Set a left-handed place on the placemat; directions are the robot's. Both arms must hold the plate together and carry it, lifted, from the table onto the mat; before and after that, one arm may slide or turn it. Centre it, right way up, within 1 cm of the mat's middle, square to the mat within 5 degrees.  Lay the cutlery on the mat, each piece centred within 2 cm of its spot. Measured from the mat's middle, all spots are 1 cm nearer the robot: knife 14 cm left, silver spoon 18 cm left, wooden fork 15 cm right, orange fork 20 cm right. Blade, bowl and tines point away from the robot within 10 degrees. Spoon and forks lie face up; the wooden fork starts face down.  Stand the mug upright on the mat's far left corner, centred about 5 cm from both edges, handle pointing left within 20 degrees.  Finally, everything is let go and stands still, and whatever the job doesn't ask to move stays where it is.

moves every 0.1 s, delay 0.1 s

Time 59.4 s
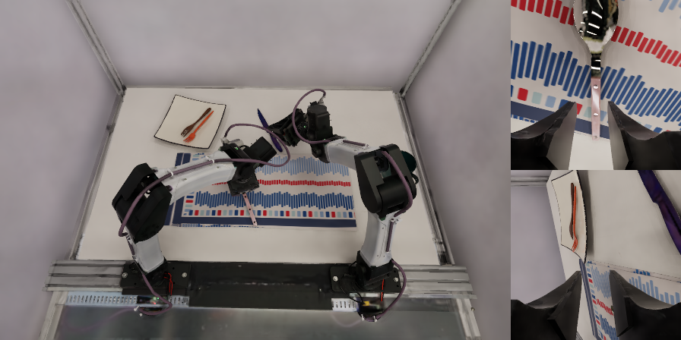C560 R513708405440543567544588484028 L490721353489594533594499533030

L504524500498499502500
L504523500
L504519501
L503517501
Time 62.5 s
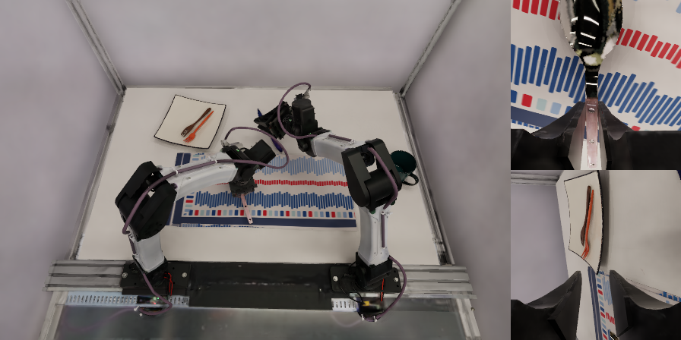C560 R500706412438538568544589490028 L487723353487594531595502532011

R476512522496503500500 L467474507500513499490
R468510527497503500500 L457479508499516500490
R473512520496502500500 L464483505499514499490
R473517518495502499500 L467487505499516498490
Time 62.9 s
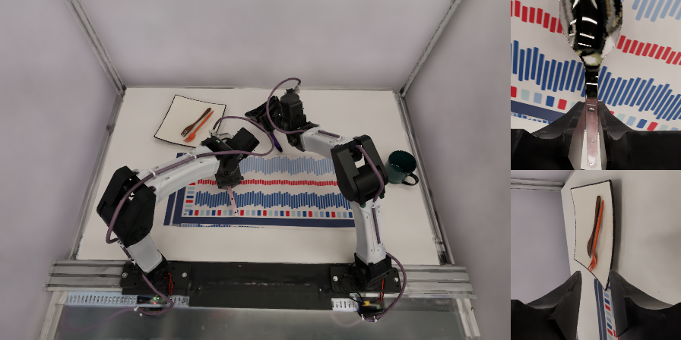C560 R492705418438536570543590492028 L476716356488594533597503526011

R474519520495502499500 L468492506499518497490
R470518526496503499500 L462496508499520497490
R475520520495502499500 L470494508501517496490
R476531516494502499500 L482501508502516495490
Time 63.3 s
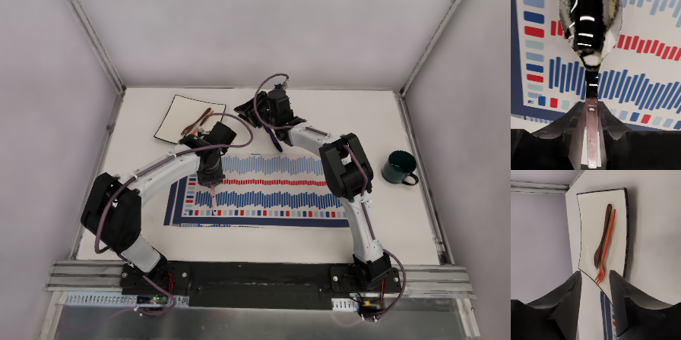C560 R483706424438535570543590493028 L463716357490595530599505515011

R479538515494502499500 L492510507503514495490
R479540518495503499500 L495516507502512495490
R485536513495502499500 L497510508503509495490
R491535508495502499500 L503506510504507494490
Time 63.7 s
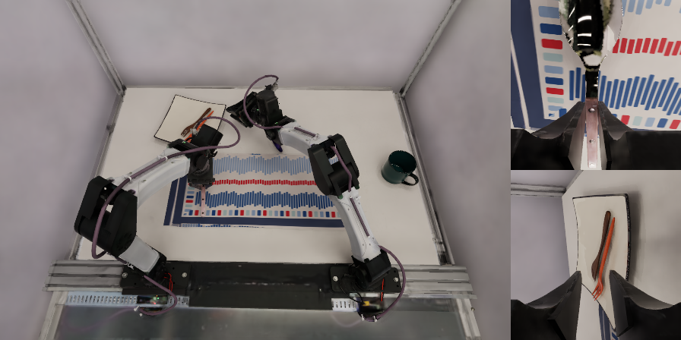C560 R476713429438535570543590492028 L457721357493595529600505506011

R496530505495502499500 L507505510504506494490
R498525506497502500500 L507507507503505495490
R497524506498502500500 L506508506502504495490
R497519505 L505505505502503496490
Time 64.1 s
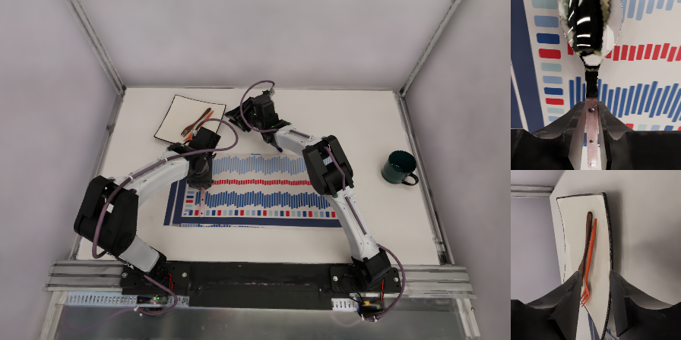C560 R475720429439539570544589489028 L457724358495595532600504503011

R497513505 L505506505501503496490
R497508505 L505506505501502496490
R497505505 L505508505501502496490
R497505505 L504509504501502496490
